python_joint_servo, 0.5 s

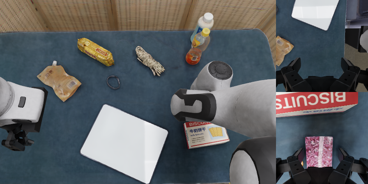R joints -3 25 1 -137 -1 162 129, 494 -266 13, 0 0 -100, -8 100 0, 72. L joints -1 -40 -1 -153 1 112 44, 327 247 313, -3 2 -100, -100 1 3, 85. Camera 217 -29 872, 36 -1 -93, 2 -100 1
right.servo_j([-0.056, 0.432, 0.015, -2.389, -0.015, 2.822, 2.256])
right.gripper.move(0.072)
left.servo_j([-0.017, -0.691, -0.009, -2.673, 0.015, 1.951, 0.770])
left.gripper.move(0.085)

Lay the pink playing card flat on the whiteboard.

right.servo_j([-0.056, 0.436, 0.010, -2.374, -0.013, 2.805, 2.250])
right.gripper.move(0.066)
